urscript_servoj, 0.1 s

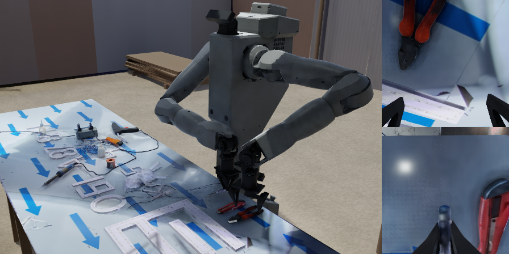R joints -55 3 97 89 35 -5 85, 298 280 54, 0 1 -100, -2 100 1, 10. L joints 54 92 -86 -111 -37 -36 51, 372 499 99, 0 0 -100, -42 91 0, 89. Torso joints -71. Base. Head 0 54. Camera 1240 1435 877, -51 -79 -34, -84 55 0
servoj([-0.9657, 0.0462, 1.6972, 1.5553, 0.6060, -0.0791, 1.4753]) # right
rq_move(225) # right
servoj([0.9348, 1.6026, -1.4949, -1.9341, -0.6379, -0.6237, 0.8983]) # left
rq_move(2) # left
set_torso([-0.071])
set_base([0.000, 0.000, 0.0000])
set_head([0.0000, 0.9403])

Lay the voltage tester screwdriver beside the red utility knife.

servoj([-0.9500, 0.0462, 1.6995, 1.5359, 0.6346, -0.0639, 1.4663]) # right
rq_move(255) # right
rq_move(1) # left
set_base([0.000, 0.000, -0.0003])
